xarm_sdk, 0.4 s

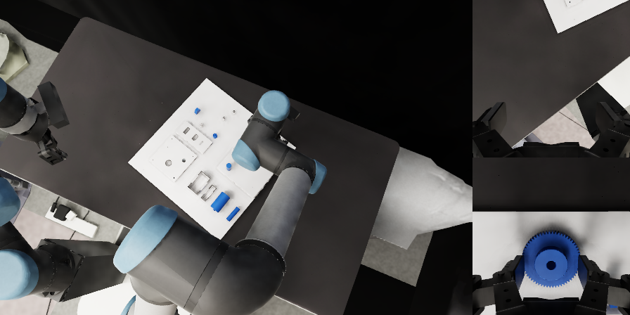R 611 -190 37, 0 0 -100, -29 -96 0, 52. L 334 254 316, -1 1 -100, -66 -75 0, 85. Camera 269 -231 1130, 22 9 -97, 39 -92 0
right.set_servo_cartesian([611.3, -190.4, 37.4, 180.0, -0.2, -17.1])
right.set_gripper_position(517)
left.set_servo_cartesian([334.0, 253.9, 315.9, -179.9, 0.7, -41.5])
left.set_gripper_position(849)

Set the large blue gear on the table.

right.set_servo_cartesian([610.9, -190.2, 37.3, 179.9, -0.1, -17.1])
right.set_gripper_position(117)
left.set_servo_cartesian([333.9, 253.9, 315.9, -180.0, 0.7, -41.5])
